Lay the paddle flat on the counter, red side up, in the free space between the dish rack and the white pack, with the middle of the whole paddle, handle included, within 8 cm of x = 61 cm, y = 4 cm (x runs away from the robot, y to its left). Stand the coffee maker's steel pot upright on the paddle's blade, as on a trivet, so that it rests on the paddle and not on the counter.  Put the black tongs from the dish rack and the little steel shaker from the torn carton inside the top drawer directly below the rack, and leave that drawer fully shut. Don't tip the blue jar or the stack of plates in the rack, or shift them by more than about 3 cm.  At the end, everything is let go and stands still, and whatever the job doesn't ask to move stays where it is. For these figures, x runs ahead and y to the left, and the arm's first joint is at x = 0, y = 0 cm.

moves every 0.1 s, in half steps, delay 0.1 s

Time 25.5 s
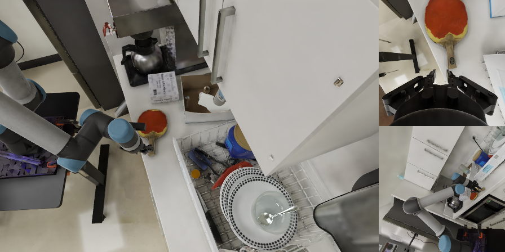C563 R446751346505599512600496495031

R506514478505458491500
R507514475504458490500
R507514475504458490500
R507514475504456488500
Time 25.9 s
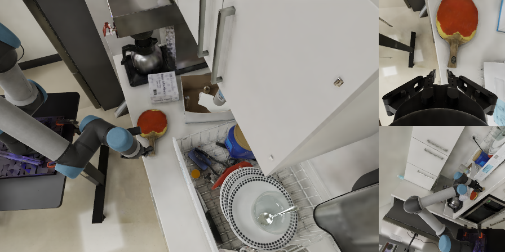C563 R446753342507599516597490521031

R506514474504456488500
R506514474503454486500
R506514472502454484500
R506514472502454484500
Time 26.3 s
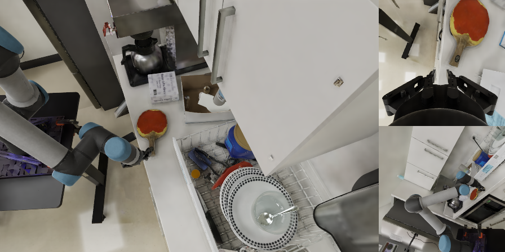C563 R447756337511597521584480551031

R507514471501454482500
R506516472501452482500
R505514470501452480500
R504514468499452481500
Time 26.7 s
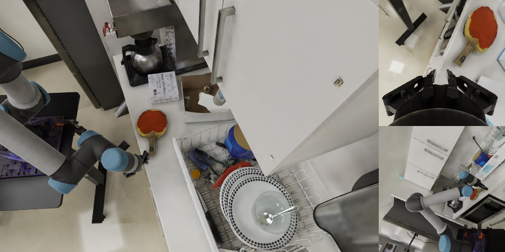C563 R448757332514596525565472571031

R506514467498452479500
R506514467497452477500
R504512468497452477500
R504512468495452478500
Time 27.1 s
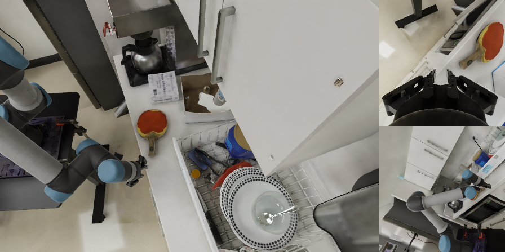C563 R449759326520594529533466588031

R501512467495452476500
R503512466494454474500
R503512464494454474500
R501514467492454475500
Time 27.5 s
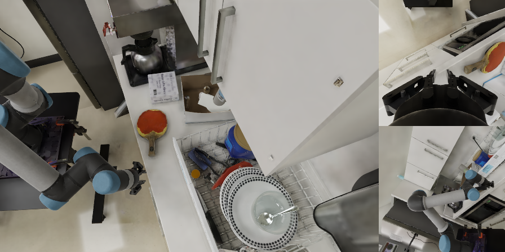C563 R449761321524592532503466594031

R501512465491454473500
R501512467489454474500
R499512466489454474500
R499512466489456472500
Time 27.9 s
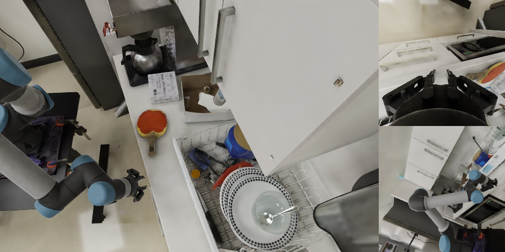C563 R449762314530589535467476591031

R498510464489458472500
R499510466487458473500
R499510466487458473500
R499510466486460471500
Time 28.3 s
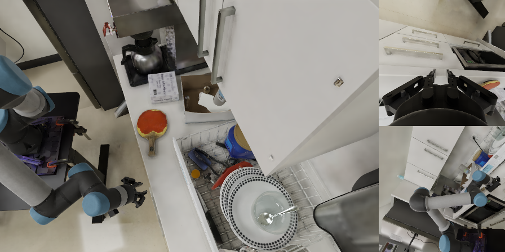C563 R449763308535586536443489581031

R499508466484462472500
R497508467484462472500
R495508467483462475500
R495510467483464475500
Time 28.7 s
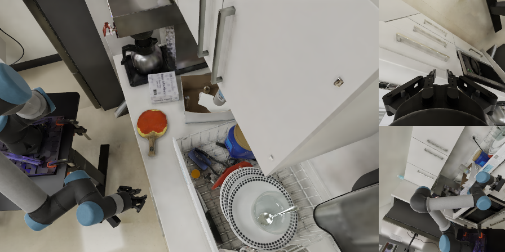C563 R448764302541583538424508565031

R496508469483466475500
R496508469483466475500
R496508469483468475500
R494508470481470475500
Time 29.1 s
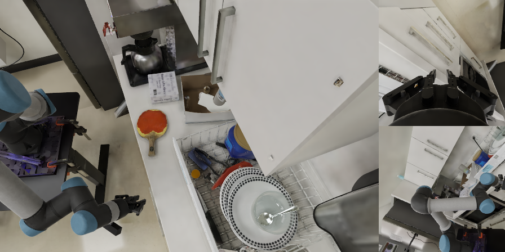C563 R447765296547580538414530542031

R494506470482472477500
R493506473482472477500
R496508474483472479500
R494508474483474479500
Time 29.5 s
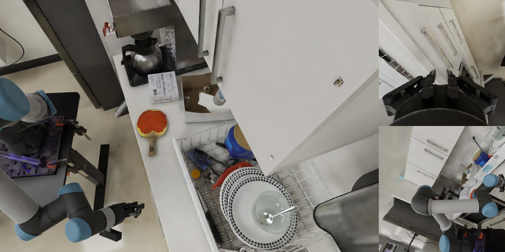C563 R446766292551577538414545525031

R494506474483476481500
R495506476483478481500
R495506478483480481500
R493506479484480483500
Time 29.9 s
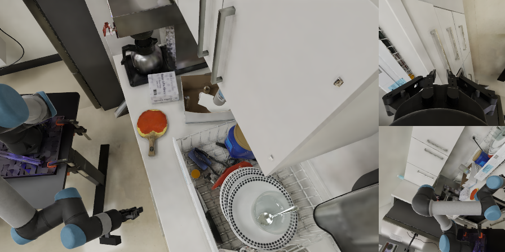C563 R445766287555575538418557506031

R494506481487482484500
R495506483488482486500
R496506484488486486500
R496506484486486488500
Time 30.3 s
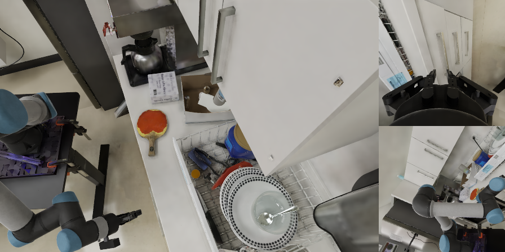C563 R444766283558572538426566490031

R497506486489488489500
R497506486490490491500
R495504489492492492500
R496504491493492494500
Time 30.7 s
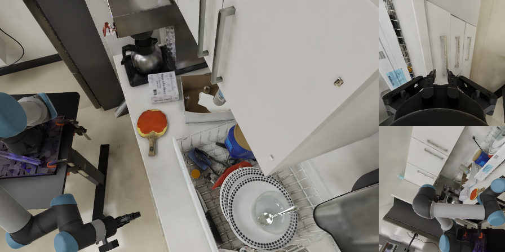C563 R443767281560571537430569481031

R498504494496494495500
R500506496497496497500
R501506497
R499506498
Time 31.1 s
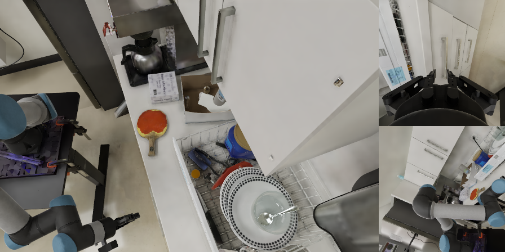C563 R443767280561570537433570477031

hold
hold
hold
hold
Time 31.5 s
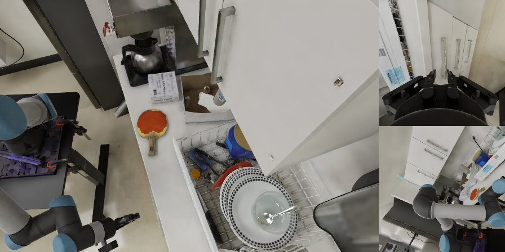C563 R442767280561570537433570476031

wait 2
R506510500
R513520499
R520528501
R520528501
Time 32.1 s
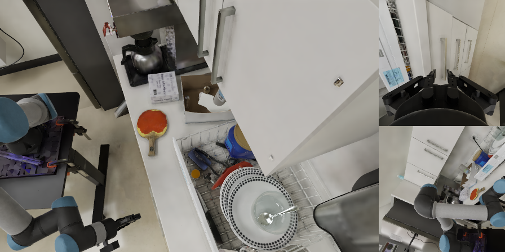C563 R444769280561570537433570476031

R520526502
R519526503
R519526503
R519524503
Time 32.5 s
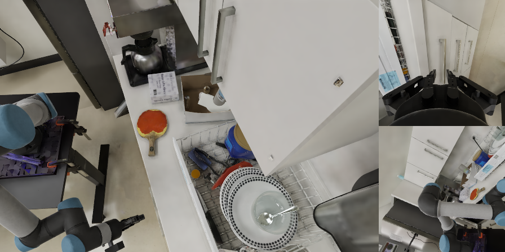C563 R447774279561570537433570476031

R519524503
R519526503
R519528503
R520528502
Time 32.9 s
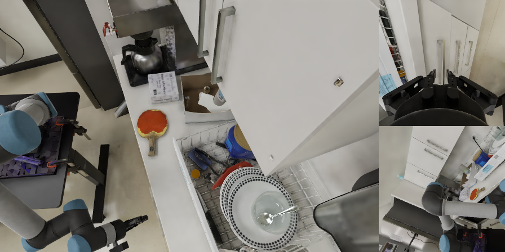C563 R450779279561570537433570476031

R521526504
R521526504
R519526505
R519524503
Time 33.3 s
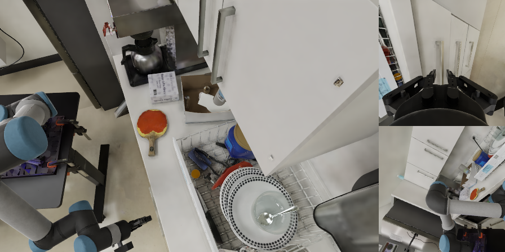C563 R453784279561570537433570476031

R519524505
R520524507
R521526509
R518524508
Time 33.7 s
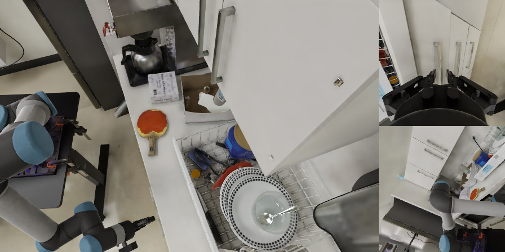C563 R456789279561570537433570476031

R519524509
R521524513
R523524514
R521522513
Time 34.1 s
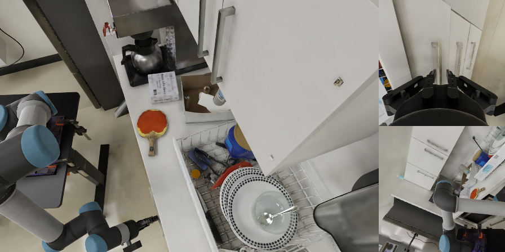C563 R459793281561570537433570476031

R519520514
R519518514
R518516512
R515516511
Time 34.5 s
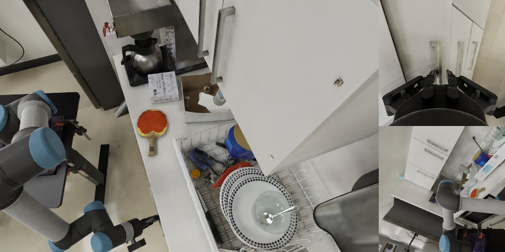C563 R463797282561570537433570476031

R502510506
R490504502
R479500496
R471500493
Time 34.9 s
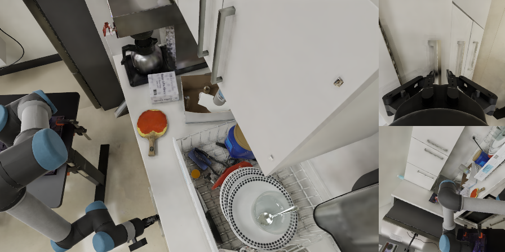C563 R463798283561570537433570476031

R468500490
R466498490
R468498490
R468498490
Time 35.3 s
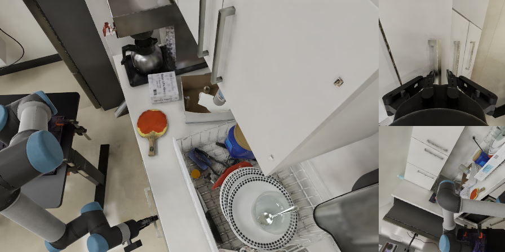C563 R457798281561570537433571476031

R469500489
R468500490
R467498488
R465498489
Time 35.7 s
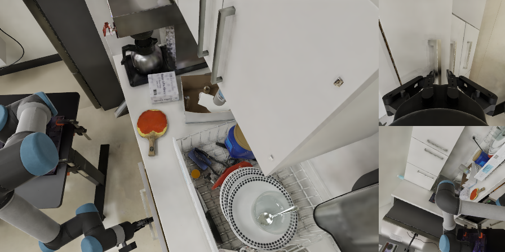C563 R452798279561570537433571476031

R465498489
R465498489
R465498489
R468498490
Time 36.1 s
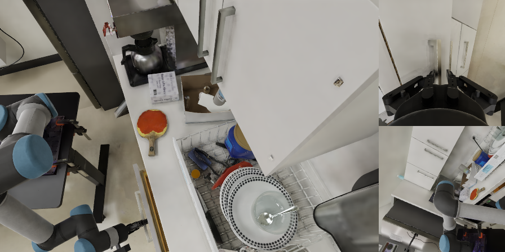C563 R446798277561570537433571476031

R468498490
R467498488
R465498489
R467498488
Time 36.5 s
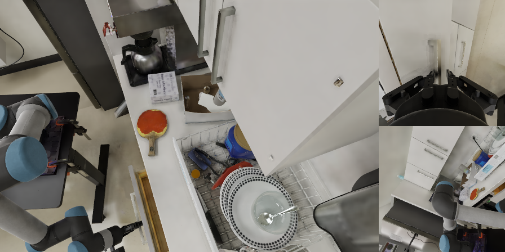C563 R441798275561570537433571476031

R467498488
R467498488
R465498489
R467498488
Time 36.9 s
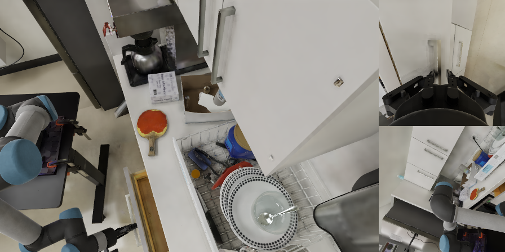C563 R435798273561570537433571476031

R467498488
R467498488
R465498489
R465498489
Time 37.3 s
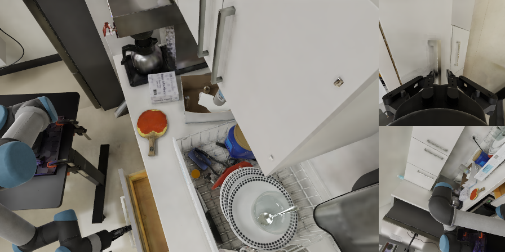C563 R429798271561570537433571476031

R465498489
R465498489
R467498488
R467498488
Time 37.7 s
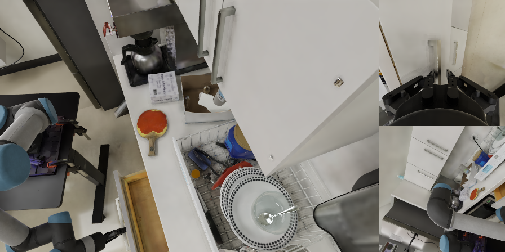C563 R424798269561570537433571476031

R467498488
R465498489
R465498489
R465498489
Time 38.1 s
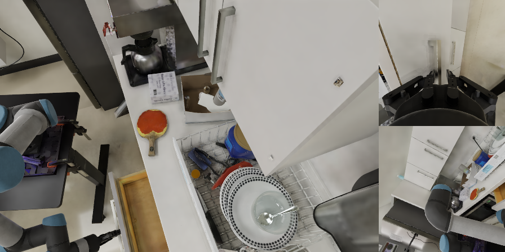C563 R419798267561570537433571476031

R467498488
R467498488
R467498488
R466498490
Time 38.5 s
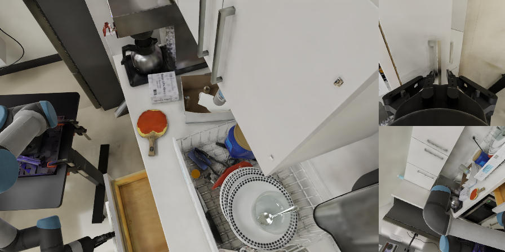C563 R413798265561570537433571476031

R468498490
R467498488
R472498490
R475498493
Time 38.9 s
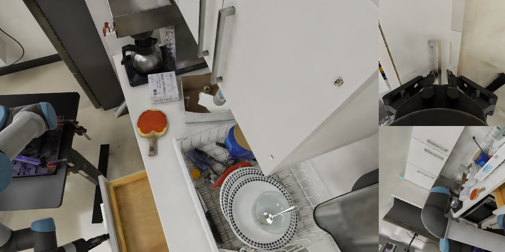C563 R408799263561570537433571476031

R482492494
R486486493
R485478491
R481474491
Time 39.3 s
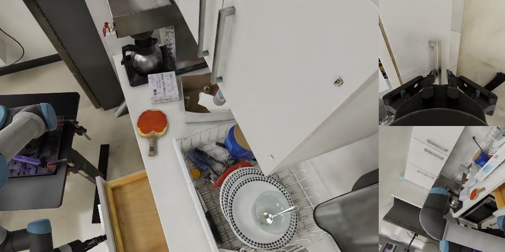C563 R405797262561570537433571476031

R478472488
R482476488
R485478489
R485476491
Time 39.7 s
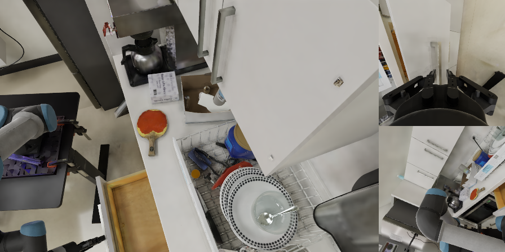C563 R401794260561570537433570476031

R485470489499500498519
R485468491499500498519
R485468491500500500518
R488472492500500500506
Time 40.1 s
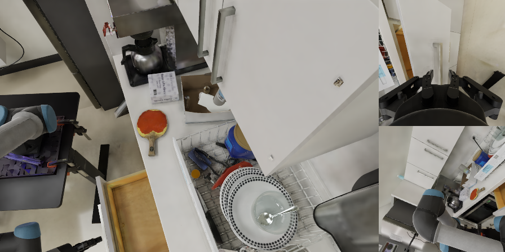C563 R399789259561570537434571476047

R488472492500500500510
R490472491499500498510
R493478494498500501508
R497488497
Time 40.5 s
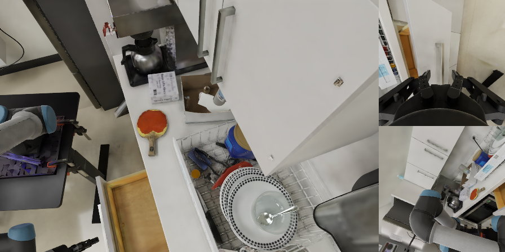C563 R397785257561570537434571476060

R499494498
R500496500
R500496500
hold
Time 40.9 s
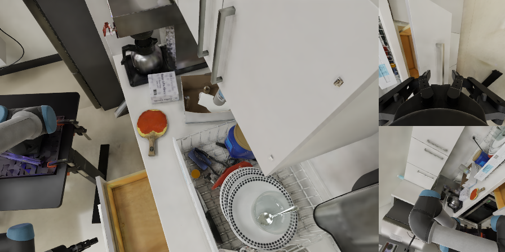C563 R397784257561570537433571476060

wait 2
R510486502496496502500
R537448515489488509500
R572394533479474517500
R604344557467466525500
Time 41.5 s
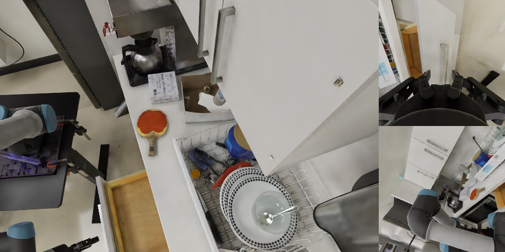C563 R400778259557574536432567470060

R618312581459462526500
R616296602453464524500
R598304611455468516500
R574334601463474511500
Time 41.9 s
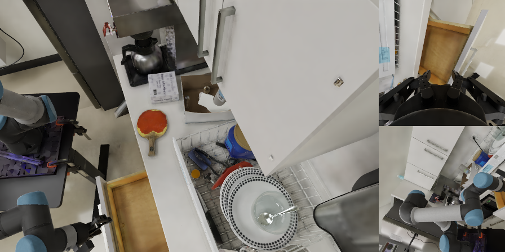C563 R422740276535591524435542437060

R545390572476484505500
R521450535490492502500
R506488510
hold
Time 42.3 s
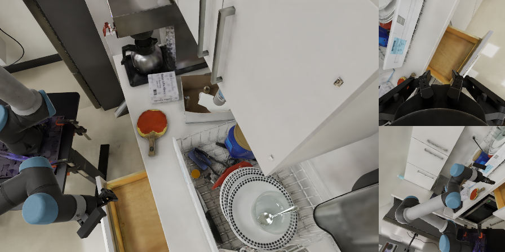C563 R428726285532593516439533428060

hold
hold
R512500502499500503500
R544498506496496506500
R590494515493492509500
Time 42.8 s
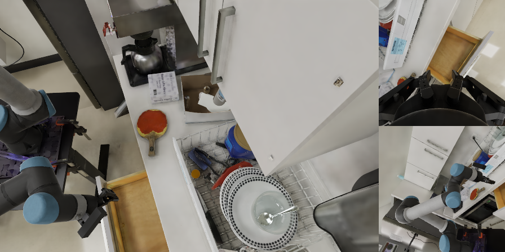C563 R429726285531594516439532428060

R640492531490486513500
R681492555487484516500
R709496587483482516500
R723498620480482515500
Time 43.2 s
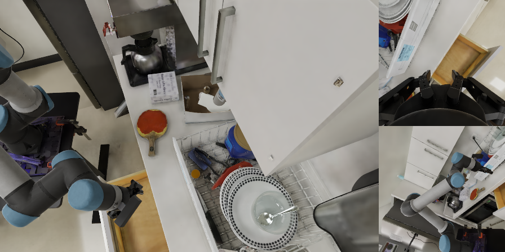C563 R455724292522597511443522421060

R723502652479484511500
R709506676480484508500
R681510687480486504500
R646512680481488501500
